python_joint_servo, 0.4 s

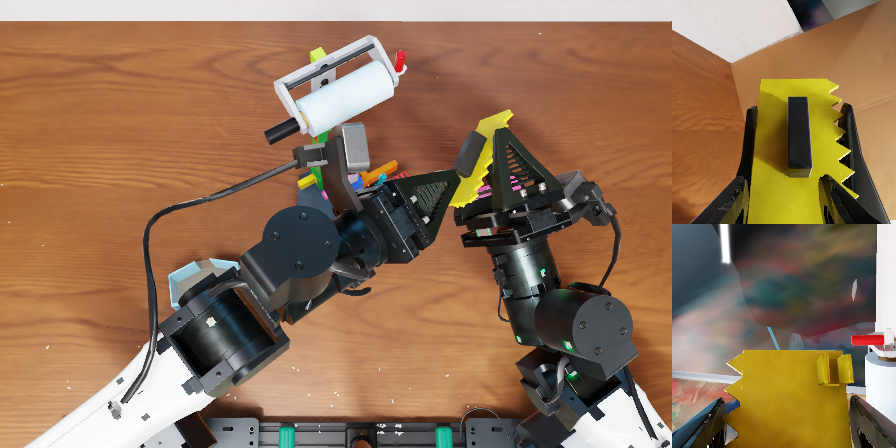R joints 35 46 29 38 13 95, 284 -111 411, 88 31 35, 26 29 -92, 56. L joints -51 64 62 -6 2 -66, 247 -61 408, 61 -78 -12, -27 -34 90, 33. Camera 29 36 909, 33 0 -94, 0 -100 0
right.servo_j([0.614, 0.807, 0.511, 0.664, 0.229, 1.661])
right.gripper.move(0.056)
left.servo_j([-0.899, 1.126, 1.088, -0.097, 0.032, -1.156])
left.gripper.move(0.033)

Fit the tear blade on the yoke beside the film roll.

right.servo_j([0.612, 0.803, 0.512, 0.661, 0.227, 1.663])
right.gripper.move(0.015)
left.servo_j([-0.897, 1.172, 1.123, -0.067, 0.033, -1.158])
